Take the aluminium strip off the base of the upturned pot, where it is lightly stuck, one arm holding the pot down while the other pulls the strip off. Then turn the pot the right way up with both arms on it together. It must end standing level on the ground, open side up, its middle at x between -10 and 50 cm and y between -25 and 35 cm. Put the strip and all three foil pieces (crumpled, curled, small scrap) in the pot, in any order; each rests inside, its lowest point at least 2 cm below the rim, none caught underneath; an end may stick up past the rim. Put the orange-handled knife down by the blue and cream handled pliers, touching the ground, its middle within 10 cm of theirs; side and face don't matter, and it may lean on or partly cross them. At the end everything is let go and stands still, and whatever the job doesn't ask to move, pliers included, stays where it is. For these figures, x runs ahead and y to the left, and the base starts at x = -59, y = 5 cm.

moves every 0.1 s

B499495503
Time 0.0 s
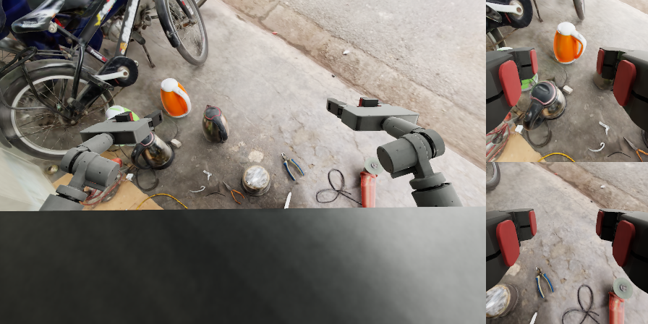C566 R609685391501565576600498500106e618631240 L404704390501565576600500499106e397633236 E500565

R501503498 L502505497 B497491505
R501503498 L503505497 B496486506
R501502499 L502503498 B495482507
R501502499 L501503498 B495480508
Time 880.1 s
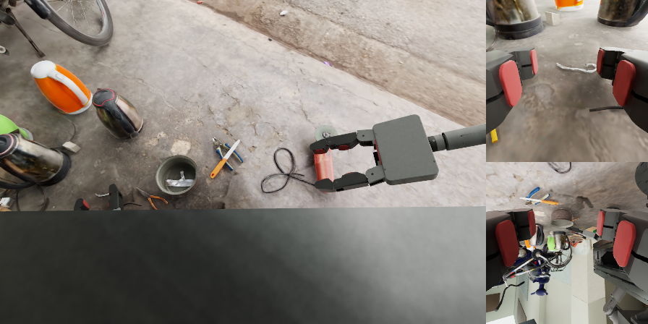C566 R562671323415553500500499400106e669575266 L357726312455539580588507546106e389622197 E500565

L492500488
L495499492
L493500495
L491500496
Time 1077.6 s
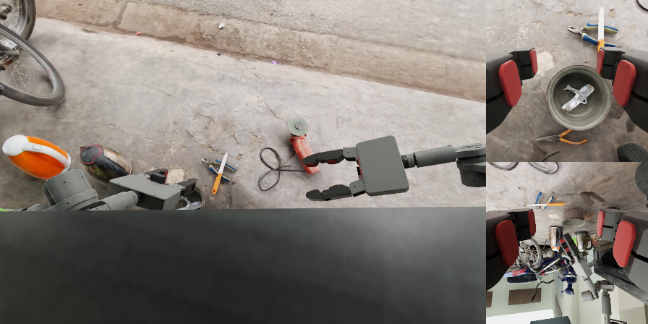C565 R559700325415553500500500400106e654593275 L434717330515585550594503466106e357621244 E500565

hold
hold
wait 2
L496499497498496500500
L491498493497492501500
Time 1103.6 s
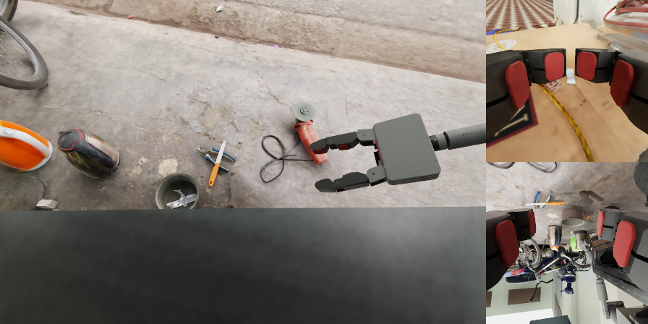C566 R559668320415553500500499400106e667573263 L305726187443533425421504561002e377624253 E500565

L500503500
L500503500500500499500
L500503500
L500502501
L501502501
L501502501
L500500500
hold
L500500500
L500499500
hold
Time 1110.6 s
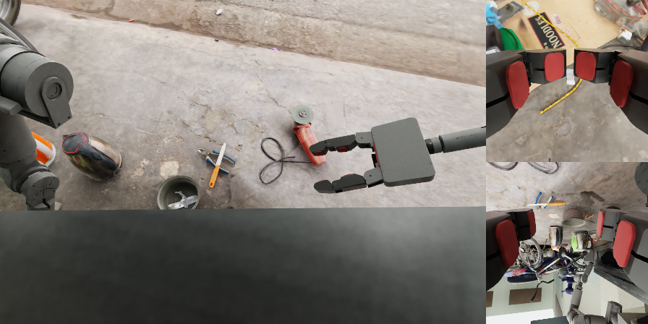C566 R563673324415553501498500400106e668574267 L350698234458575449426504567002e412552314 E500565

L510495510502500498498
L508497507
R500503500 L508497507502501498498
R500505500 L510497509502501498498
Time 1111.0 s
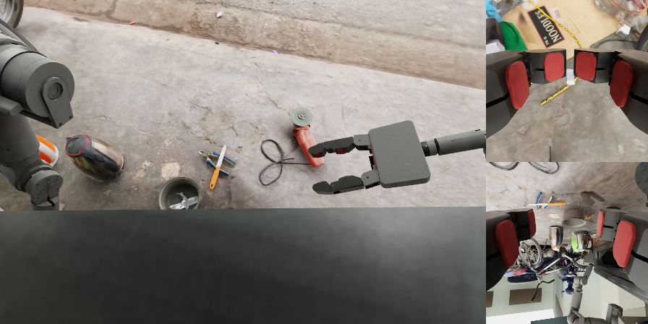C566 R561678324415553500500500400106e666578269 L352702235460578451425503567002e411554312 E500565

R499503500 L511497510502501498498
R500503500 L511497509502501498498
R500504500 L511497510503501498498
R500504500 L511496510502501498498
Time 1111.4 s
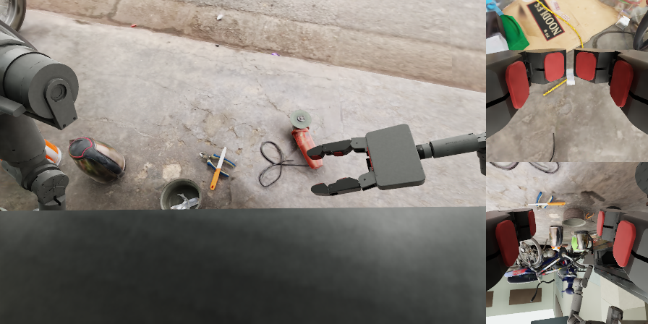C567 R564688321415553501498500400106e666586266 L358711239461580455428504569002e416559311 E500565

R500504500 L511496510502501498498
R500504500 L507497507
R499504499 L508498507502501498498
R500504500 L510498508502501498498
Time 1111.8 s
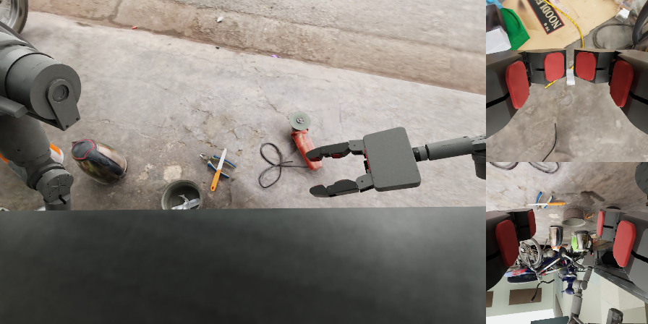C566 R562686324415553500500500400106e664582272 L361708243463582457428503569002e416553312 E500565

R500503500 L511497510502502498498
R500503500 L511497510502502498498
R500503500 L511497510502501498498
R500503500 L511497509502501498498
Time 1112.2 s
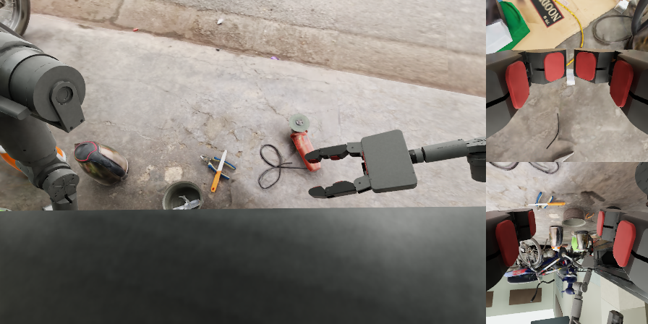C567 R562693320415553500500500400106e662588269 L366714242464584460429503570002e418556307 E500565

R500503500 L511497509502501498498
R500503500 L508498507
R500503500 L508498508502501498498
R500504500 L510498509502501498498
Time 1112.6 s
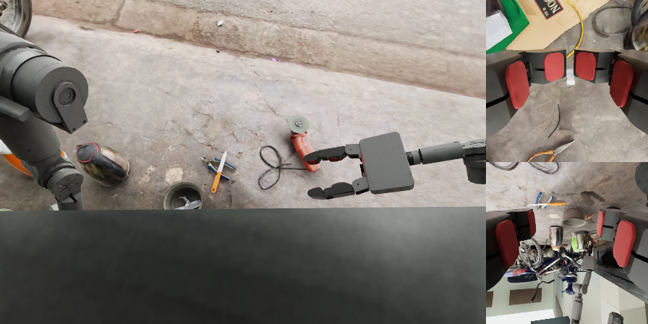C566 R563694324415553499500500400106e661588274 L370715248466586463430503571002e420555310 E500565

R500503500 L511498510502501498498
R500503500 L511498509502502498498
R500503500 L512498510502502498498
R500502500 L512498510
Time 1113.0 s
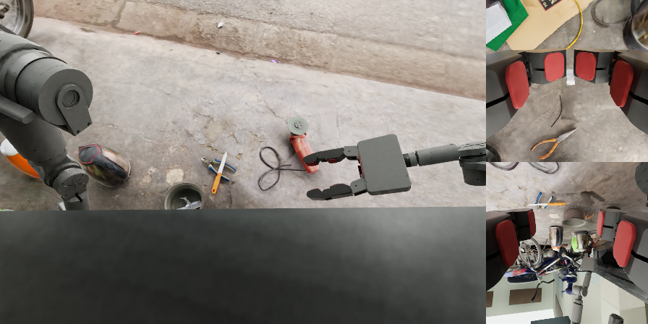C566 R566696321415553502498499400106e661590269 L376716254467588467433503575002e425554310 E500565

R500502500 L511498509501501498498
R500503500 L508499507
R500503500 L508499507502501499498
R500503500 L510499509502501498498
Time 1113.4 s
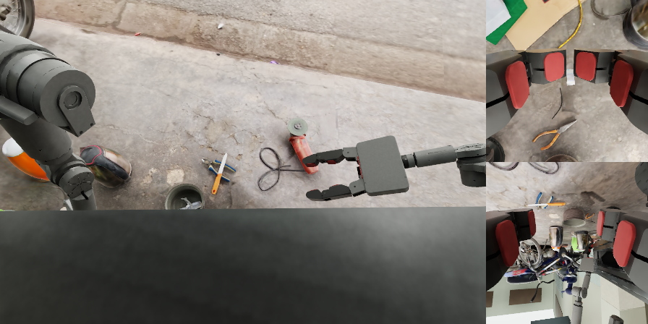C565 R559700325415553500500499400106e653593275 L374720257469590468433503574002e419555310 E500565

L511499510502501498498
L511499509501501498498
L512499509501502498498
L512499510502502498498
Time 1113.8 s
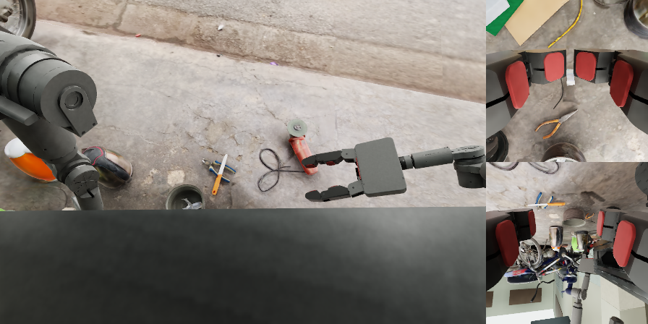C566 R560701321415553500500499400106e652593272 L379720257471591471434503575002e421554306 E500565

R500502500 L511499510
L508499507
L508500507501501499498
R500502500 L509500508502502498498
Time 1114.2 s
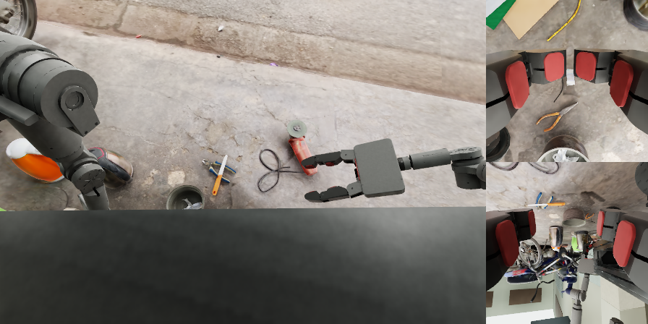C566 R562703323415553500500499400106e653595274 L385722262472592472435503576002e424554308 E500565

L511500510502502498498
L511500510
L511500510501502498498
L511499509
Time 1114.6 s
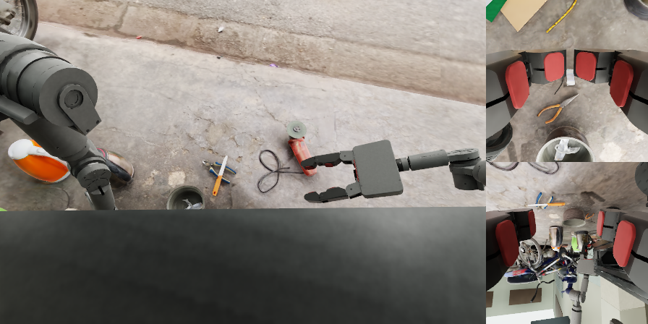C566 R563706324415553501499499400106e651597276 L390725270473593475437502578002e424555311 E500565

L511499510502501498498
L509500507
L508500507501502499498
L510500508
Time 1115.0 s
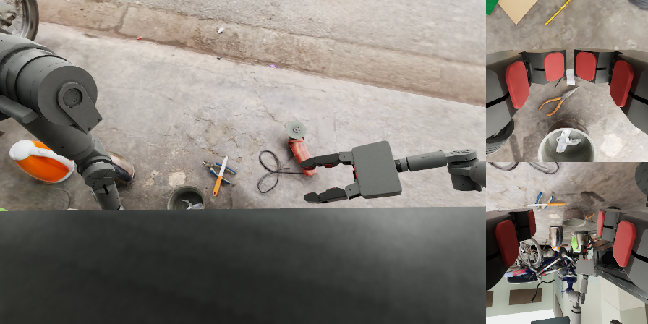C566 R563708324415553501499499400106e649599276 L393727273474594477439502579002e424555311 E500565

L511500510501502498498
L511500509
L511500510501501498498
L511500510502501498498
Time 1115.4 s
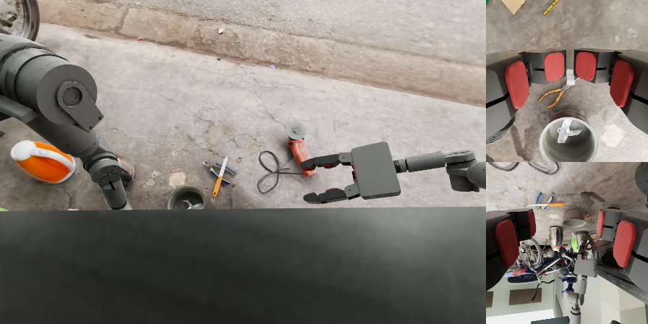C566 R564709320415553500499499400106e649600272 L399728273476595479440502580002e425555306 E500565

L511500509
L508500507501502499498
L508500507
L511500509501502499498
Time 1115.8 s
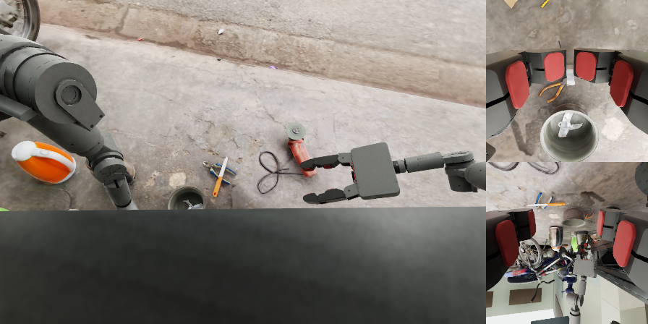C566 R564710320415553500499499400106e647602272 L403730276477596481441502581002e425556306 E500565

L512501509
L511500509501501498498
L510500510501501498498
L511500510501502498498
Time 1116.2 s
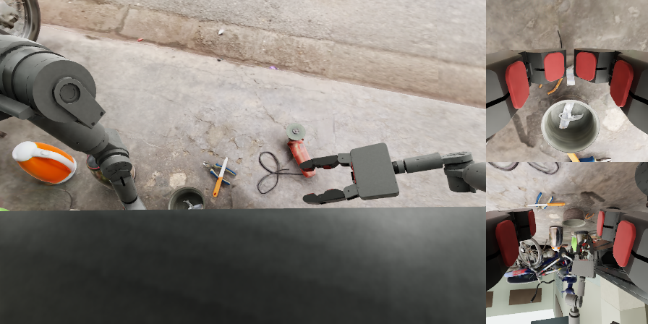C566 R563711321415553501499499400106e644603273 L406731281479596483443502582002e424556307 E500565

L512501509
L509500506
L508500507501501499498
L509501509
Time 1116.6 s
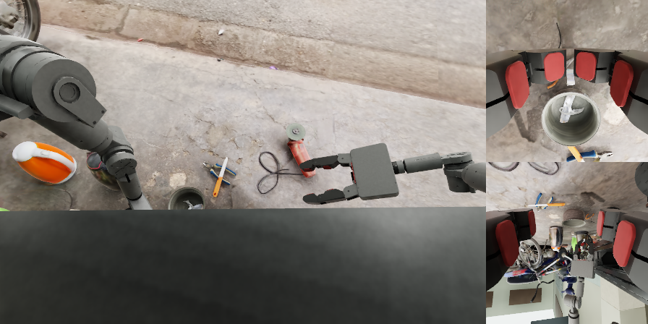C566 R563711321415553501499499400106e644603273 L409732285480597484444502583002e424557307 E500565

L511501509501502499498
L512501509
L511501509501502499498
L511501509501501498498
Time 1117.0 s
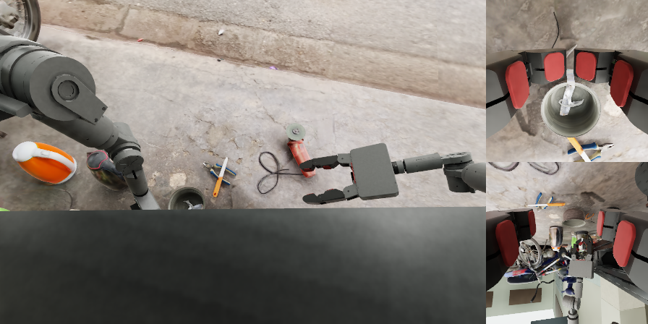C566 R563712321415553501499499400106e644604273 L414732289481597486446502584002e424557307 E500565

L511501510501501498498
L508500507
L508502506
L510504507501501499498e490507502
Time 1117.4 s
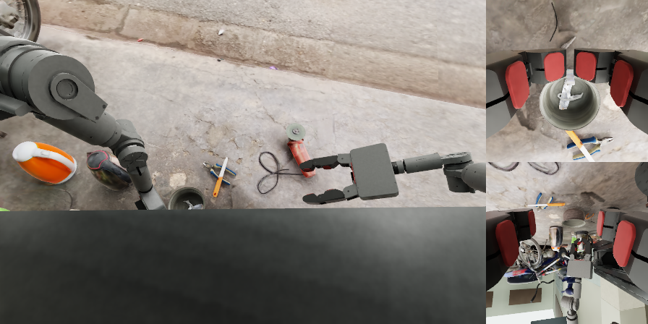C566 R563712321415553501499499400106e644604273 L418733293483598488447501585002e423558307 E500565

L511505509e487508502
L509504510501502499498
L510504507
L511504508
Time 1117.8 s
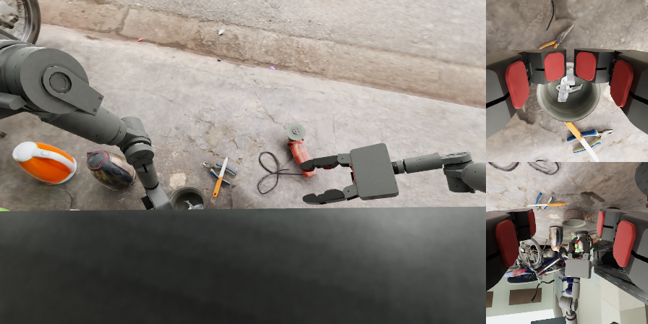C566 R563712321415553501499499400106e644604273 L422735297484598489448500585002e420560308 E500565

L511505508500501499498e491510500
L508503505e488509501
L505505506
L507507507501501500498
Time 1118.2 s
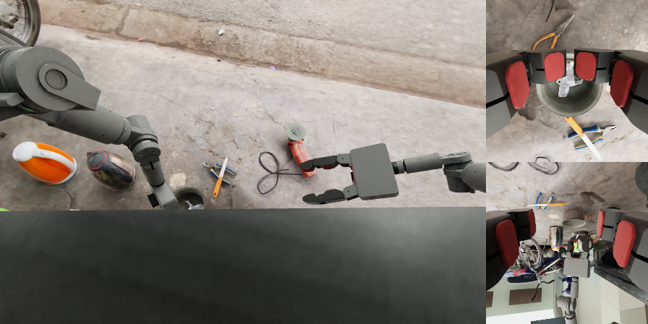C566 R563712321415553501499499400106e644604273 L426737300485598490449501586002e418564308 E500565

L509507506
L509507506500501499498e491514499
L508507506e487515499
L505506505500501500498
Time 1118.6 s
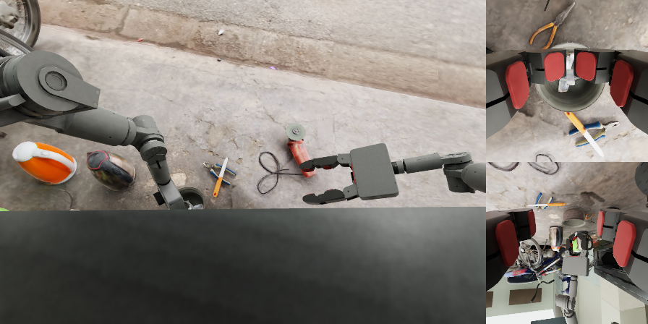C566 R563712321415553501499499400106e644604273 L430740303486598490449501586002e416569307 E500565

L505505504
L505504504
L505504503501501499498e493509498
L505504502e491510498
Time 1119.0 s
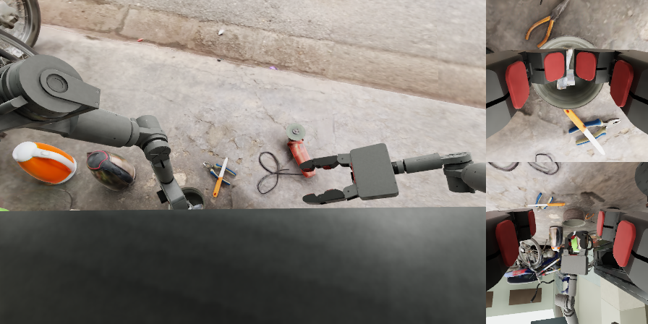C566 R563712321415553501499499400106e644604273 L432742305486599491451501587002e415573306 E500565

L503503504
L502502501
L503502502
L503503502
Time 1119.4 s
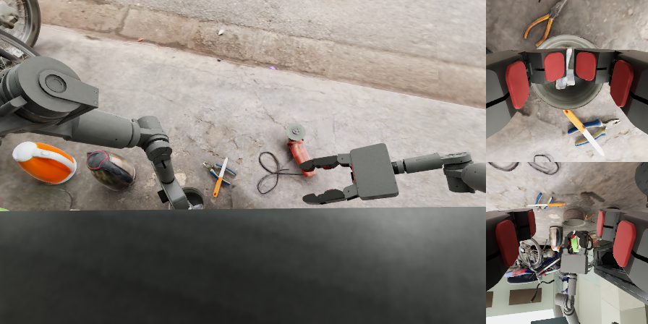C566 R563712321415553501499499400106e644604273 L432743306486599492451500587002e414575305 E500565

L503503502e493510497
L503502501e492510497
L501502502
L501502503
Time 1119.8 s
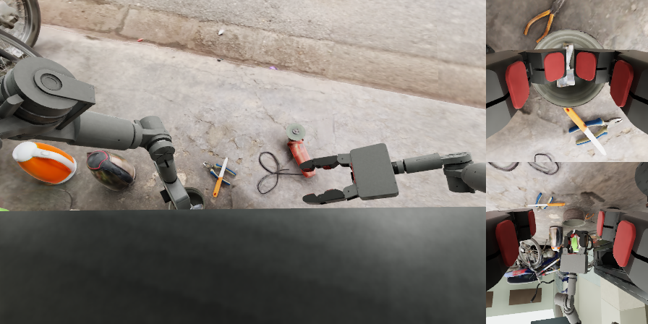C566 R563712321415553501499499400106e644604273 L434744306486599492451501587002e412578305 E500565

L502502502
L502502501
L503502501e495508497
L503502501500501500498e493509497
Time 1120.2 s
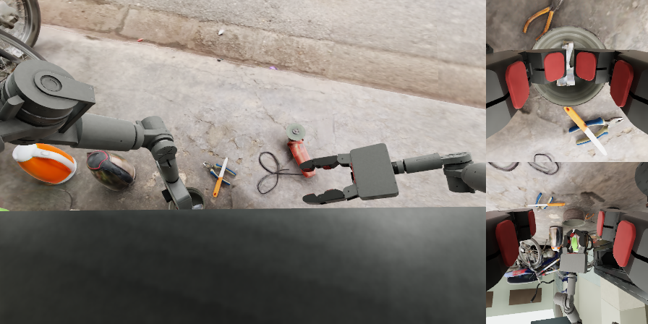C566 R563712321415553501499499400106e644604273 L436745306486599491451501587002e412580304 E500565

L502502502
L501502503
L502502502
hold
